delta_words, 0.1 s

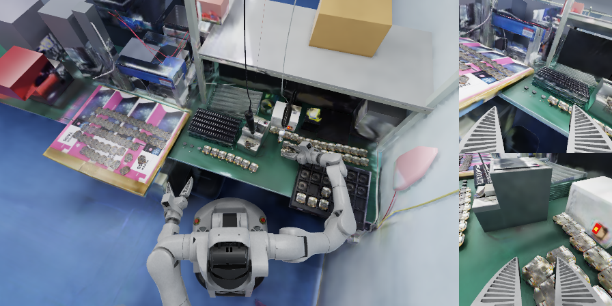R 348 1349 711, -54 65 54, 71 0 71, 61. L -266 1229 464, 0 35 94, 95 -29 11, 119. Camera 1406, 0 89 46, 100 1 0

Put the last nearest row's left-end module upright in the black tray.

R away 1 tipaway 0 open 1
